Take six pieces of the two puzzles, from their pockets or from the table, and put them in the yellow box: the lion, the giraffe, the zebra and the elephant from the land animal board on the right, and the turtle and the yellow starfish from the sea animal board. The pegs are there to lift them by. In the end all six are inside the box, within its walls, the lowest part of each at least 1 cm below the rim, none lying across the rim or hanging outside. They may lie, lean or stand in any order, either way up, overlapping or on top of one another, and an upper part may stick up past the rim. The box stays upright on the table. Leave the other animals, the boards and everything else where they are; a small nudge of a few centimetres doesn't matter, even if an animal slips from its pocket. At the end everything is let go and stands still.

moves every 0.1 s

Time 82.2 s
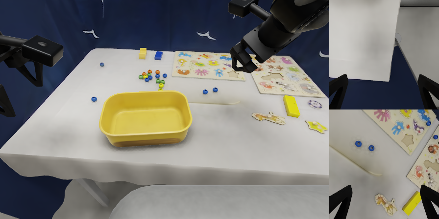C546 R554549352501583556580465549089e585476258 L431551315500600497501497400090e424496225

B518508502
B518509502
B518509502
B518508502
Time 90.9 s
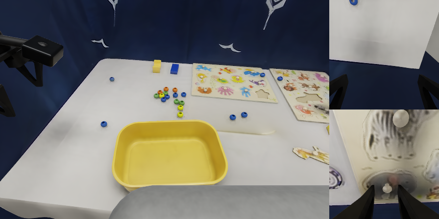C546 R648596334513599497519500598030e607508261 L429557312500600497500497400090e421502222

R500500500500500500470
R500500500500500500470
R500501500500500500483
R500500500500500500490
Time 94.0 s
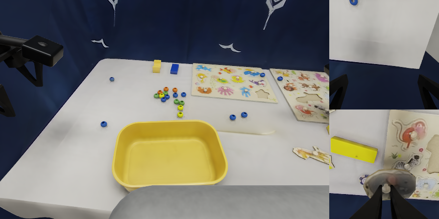C546 R621575329511599498503502600010e604499242 L429557312500600497500497400090e421502222

R466497493501494501490
R465497493501494501490
R466496494501494501490
R466497494500494501490
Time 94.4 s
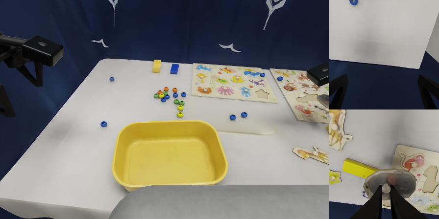C546 R608575326510599499494502600010e604498239 L429557312500600497500497400090e421502222

R466497493500494501490
R464498493500494501490
R464498493501494501490
R465498493501494501490
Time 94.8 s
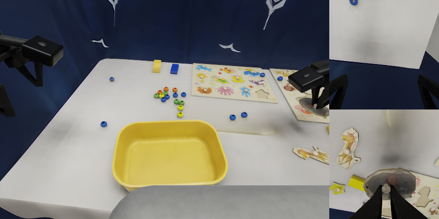C546 R594574323509600499484502599010e603498236 L429557312500600497500497400090e421502222

R463498494501494502490
R463497495501494502490
R463498496501493501490
R463498496501493501490
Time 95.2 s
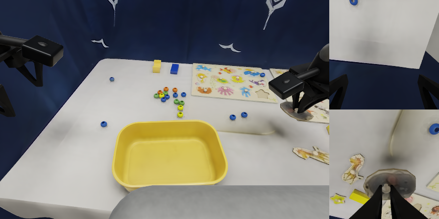C546 R579575319507600499474503596010e602497237 L429557312500600497500497400090e421502222

R462498496501493501490
R462497496502494501490
R461496497502493502490
R462497496501493502490
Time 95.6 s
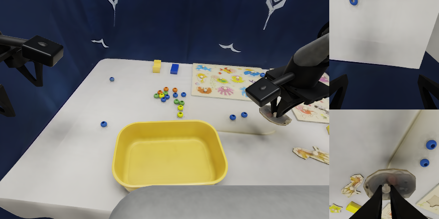C546 R564575316506600499464503593010e600495240 L429557312500600497500497400090e421502222

R463498496501493501490
R462498495502493501490
R461498495502493501490
R462498496501493502490
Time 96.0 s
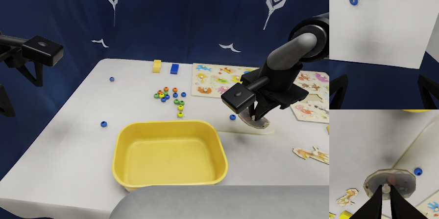C546 R550574313505600499455503589010e598492245 L429557312500600497500497400090e421502222

R462498496501493502490
R462500495501494501490
R462501493500493501490
R461501493500492501490
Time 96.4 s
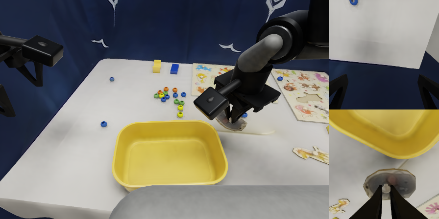C546 R535574311503600500447502585010e593489253 L429557312500600497500497400090e421502222

R462501493500493502490e480489519
R461501492500493502490e477489518
R462499494501493501490
R463498498502494501490
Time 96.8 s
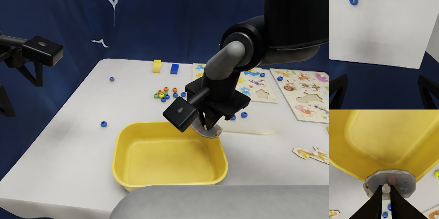C546 R520574307502600499438502578010e586486260 L429557312500600497500497400090e421502222

R463500498501494501490
R463502496500494502490
R463502495500494502490
R465508496501496501490e471496520
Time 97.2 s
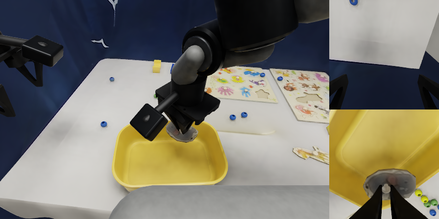C546 R506575304500600499431501572010e578485269 L429557312500600497500497400090e421502222

R466513497e467498522
R471521497
R475526497
R480531498
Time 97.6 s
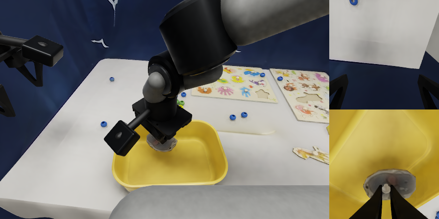C546 R495583303500600500430500571010e567486279 L429557312500600497500497400090e421502222

R484534498
R490529499
R491522500
R493514502
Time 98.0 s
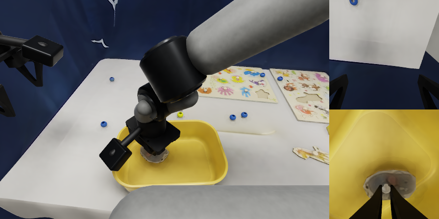C546 R492592302500600499429501571010e560490286 L429557312500600497500497400090e421502222

R496511502
R498506503501502500520
R499503504501502500520
R499501505501501501517
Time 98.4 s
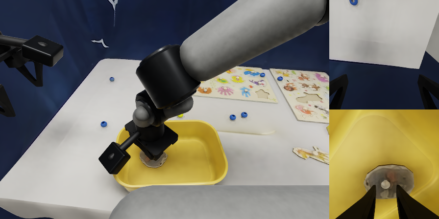C546 R491595301500600499430501571026e558492288 L429557312500600497500497400090e421502222

R499500504
R500500504
R500500504
R500500503
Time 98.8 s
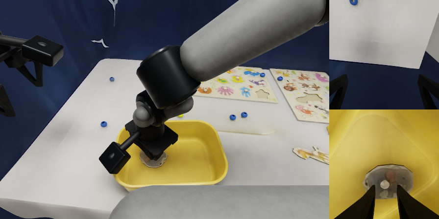C546 R491595301500600500430500571028e560491287 L429557312500600497500497400090e421502222

R507477502
R514453501
R527443499
R537448498
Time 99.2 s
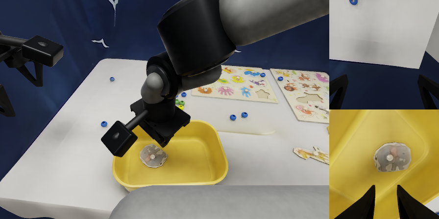C546 R495581302499600500430499572028e567485278 L429557312500600497500497400090e421502222

R528472498
R510488501
R500500496
R500501496
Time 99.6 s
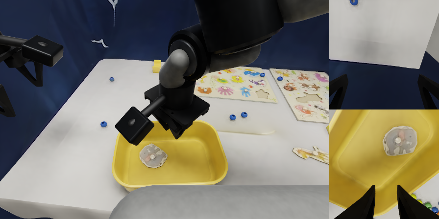C546 R503574303499600501432499573028e575483269 L429557312500600497500497400090e421502222

R500501496
R500500496
R500500496
R500500498
hold
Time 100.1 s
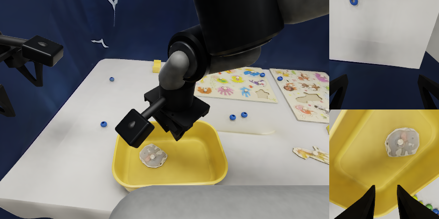C546 R503574302499600500431500573028e576483268 L429557312500600497500497400090e421502222

hold
R504499505501503499500e501500499
R518498519502510500500e509502495
R540495538504520500500e519504488
R567492555506532500500e530507480
R591490561507540499500e535510473
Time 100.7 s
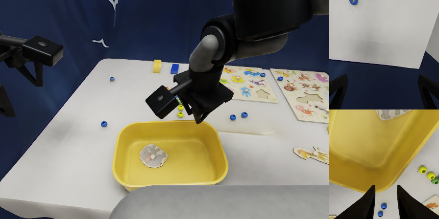C546 R516573313501600504448497585028e581484265 L429557312500600497500497400090e421502222

R612495552506546499500e538514467
R629501536504550499500e539518462
R640507514502551499500e537521457
R642514489499552499500e532523453
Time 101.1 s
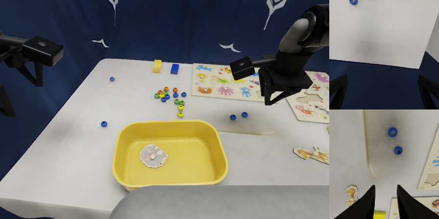C546 R571574326508599507518492598028e596491248 L429557312500600497500497400090e421502222

R635522465497551500500e526524452
R618527448495547500500e520524454
R598528438494542500500e515523458
R575527438494535501500e509520464
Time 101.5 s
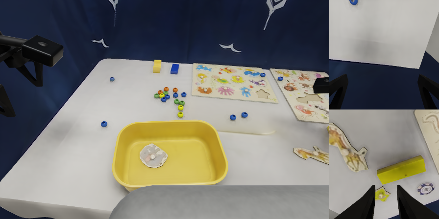C546 R614584307510599495570497571028e604500232 L429557312500600497500497400090e421502222

R553523446495526501500e505516471
R531515464497516501500e502510482
R513506484499508500500e500504492
R505500496500503500500
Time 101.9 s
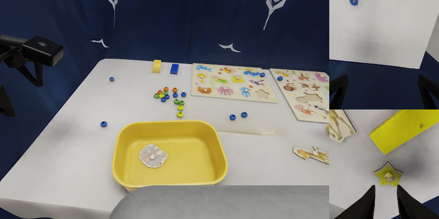C546 R624590294507599488582501557028e605504225 L429557312500600497500497400090e421502222

R503498500
R503499500
R503499499
R503499500
R502499500
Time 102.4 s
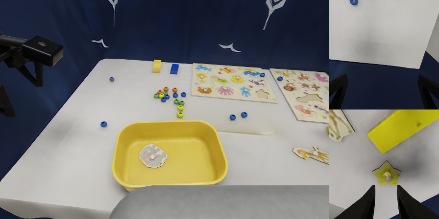C546 R625589294507599489582501557028e605504225 L429557312500600497500497400090e421502222

hold
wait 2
R501507499
R502512498
R503515498
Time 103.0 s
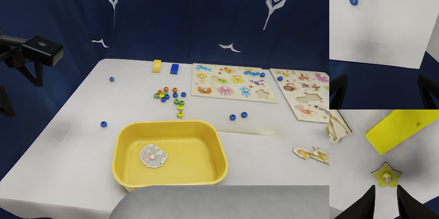C546 R625590294507599489583500556028e605504226 L429557312500600497500497400090e421502222

R502514498
R502511498
R502508499
R501508500
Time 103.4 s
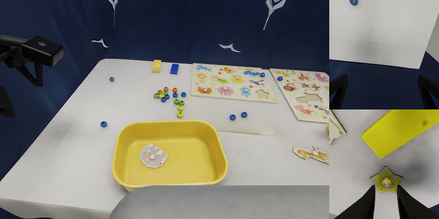C546 R626594293507599488583501556028e605504227 L429557312500600497500497400090e421502222

R501509499
R501509499
R501508499
R501505500
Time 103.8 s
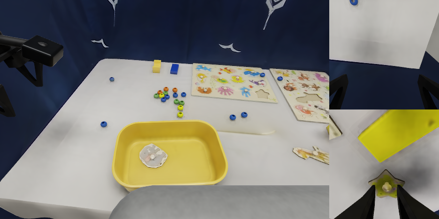C546 R626597293507599488583501556028e606504228 L429557312500600497500497400090e421502222

R501503501
hold
hold
hold
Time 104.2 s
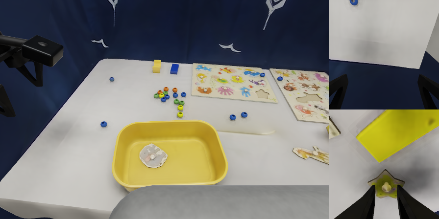C546 R626597293507599488583501555028e606504228 L429557312500600497500497400090e421502222

hold
hold
hold
hold
hold
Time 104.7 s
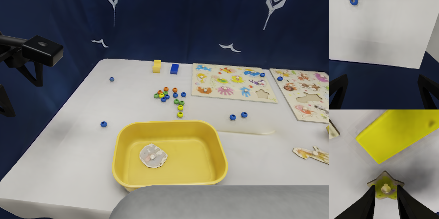C546 R626597293507599489583500556028e606504228 L429557312500600497500497400090e421502222

R500500500500500500472
R500500500500500500472
R500500500500500500484
R500500499500500500490
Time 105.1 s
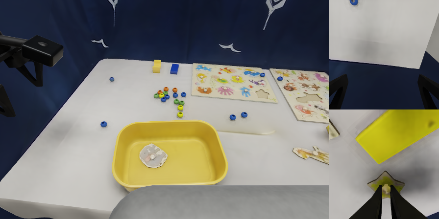C546 R626597293507599489583500556010e606504228 L429557312500600497500497400090e421502222

R500500499500500500490
R500500500500500500490
R499495500
R500491500
R499475499
R500461498
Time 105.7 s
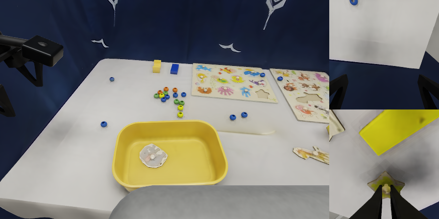C546 R626591293507599488583501556010e605504226 L429557312500600497500497400090e421502222

R499471500
R498489501
R497501497
R497501497
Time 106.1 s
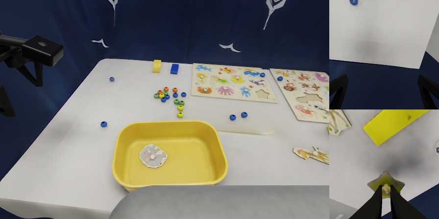C546 R626586294507599490583500556010e604504223 L429557312500600497500497400090e421502222

R498501498
hold
hold
R487494499
R474487499
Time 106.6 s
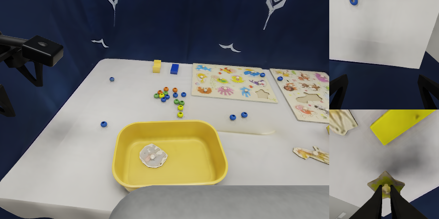C546 R623585293507599488583501555010e604505222 L429557312500600497500497400090e421502222

R466482502501494500490
R467481503501489501490
R468482503501487501490
R469482504502488500490
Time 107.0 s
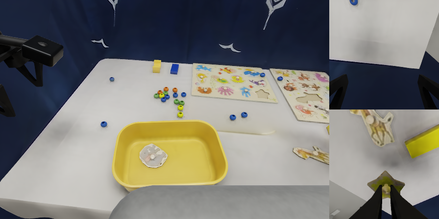C546 R609579293506599489576503565010e603505218 L429557312500600497500497400090e421502222

R467484504502487500490
R466485503502487500490e502504495
R481491502501492500490e503504497
R495498500
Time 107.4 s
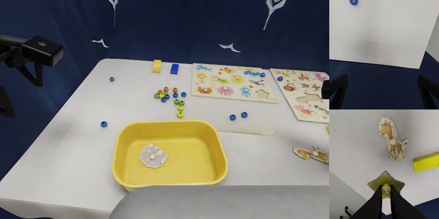C546 R598573294507599493565501576010e603506216 L429557312500600497500497400090e421502222

R504506496
R503500500
R503499501
R503500501
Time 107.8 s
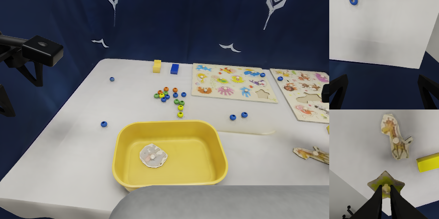C546 R598574293506599491565502576010e603506216 L429557312500600497500497400090e421502222

R502500501
R502500501
hold
hold
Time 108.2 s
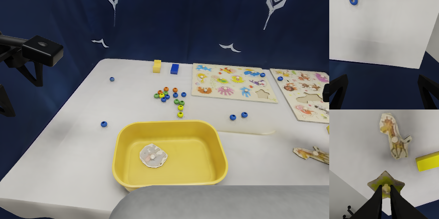C546 R599574293507599491566502575010e603506217 L429557312500600497500497400090e421502222

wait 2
R491497510
R482495520500499500490
R473494524500493500490
R469498518500489501490
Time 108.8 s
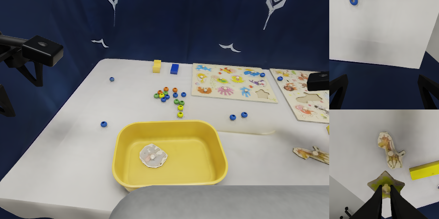C546 R593572300506600493563502578010e603501225 L429557312500600497500497400090e421502222

R465499512500488501490
R461498509500486501490
R459498507500486501490
R460500503500487501490
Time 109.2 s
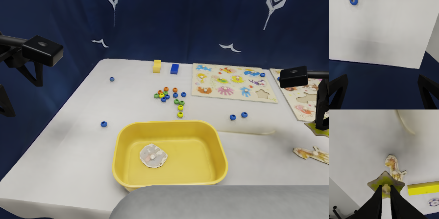C546 R579571304506600495550501587010e602497232 L429557312500600497500497400090e421502222

R459500500500486501490
R460501497499487501490
R460500495500487501490e490489512
R460501493500486501490e489488511
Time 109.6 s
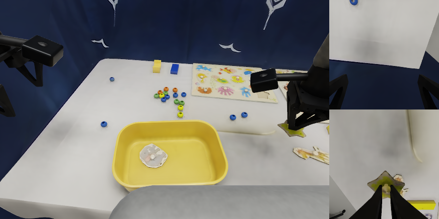C546 R564571303505600495535503593010e601494238 L429557312500600497500497400090e421502222

R461500493501486501490
R460498494502486501490
R459500491501486501490
R460502490500487501490
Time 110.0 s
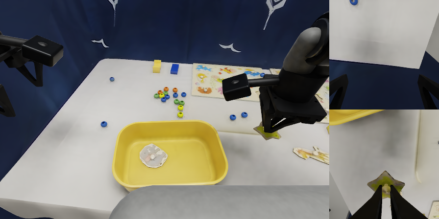C546 R550570302504600498519501598010e597491243 L429557312500600497500497400090e421502222

R461503490499487501490e482486514
R461503489499487501490e478484512
R463500492501487501490
R462498495503487501490
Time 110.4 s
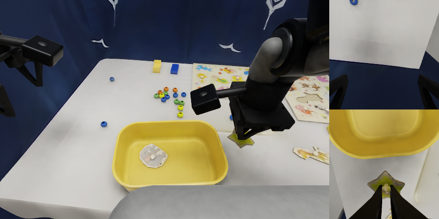C546 R537571298503600498505502600010e591486249 L429557312500600497500497400090e421502222

R461501492501487501490
R461503490500487501490
R465512490499487501490e474489517
R467519491500487501490e472491518
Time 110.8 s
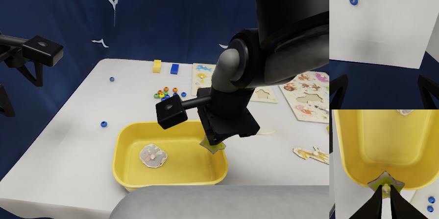C546 R521574296501600499486501599010e583483258 L429557312500600497500497400090e421502222

R478527494501489500490
R484533495500491501490
R494539495498496500490
R496538497e481507527
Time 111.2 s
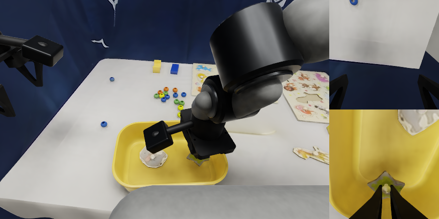C546 R516584295500600501477499597010e577484267 L429557312500600497500497400090e421502222

R498530497e483505519
R498523497
R497515498
R498512497
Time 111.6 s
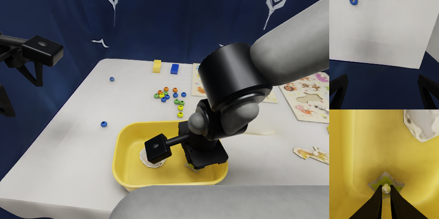C546 R516594295501600501476500597010e572486274 L429557312500600497500497400090e421502222

R499506497500500500520
R499503498500500501520
R499502498500500501517
R499501497
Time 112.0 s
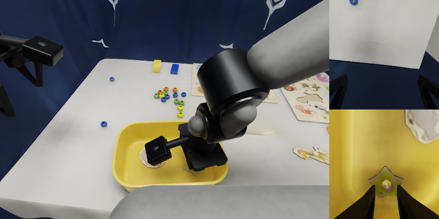C546 R516595295500600501477499597028e571486275 L429557312500600497500497400090e421502222

R499501497
R499501498
hold
R499476503
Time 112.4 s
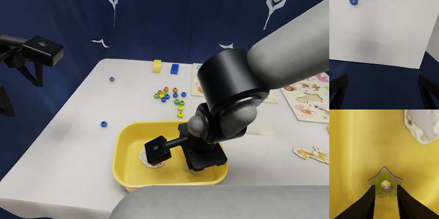C546 R516595295500600501477499597028e571486275 L429557312500600497500497400090e421502222

R500452508
R499440525
R504447535e506487466
R504470525e500493482
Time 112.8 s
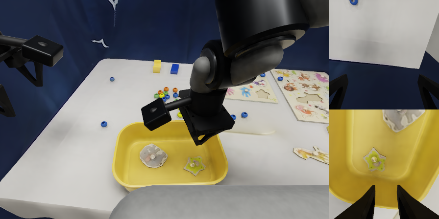C546 R516575303499600500477500597028e576481262 L429557312500600497500497400090e421502222

R501487511
hold
R499500497
R499500497
R500500498
R500501498
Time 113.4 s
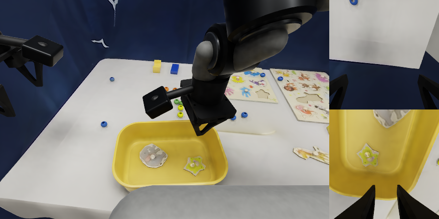C546 R516574305499600501478499597028e576480260 L429557312500600497500497400090e421502222

hold
hold
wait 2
R499498505500500501500e501501501
R497493519501500505500e507504503
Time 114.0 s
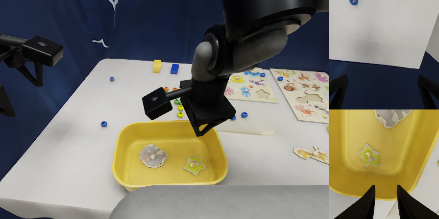C546 R515574305499600500476499597028e577481261 L429557312500600497500497400090e421502222

R498486541503500511500e515509506
R507479564505502515500e525514507
R523476578507504516500e531519507
R545479584508505515500e534523506
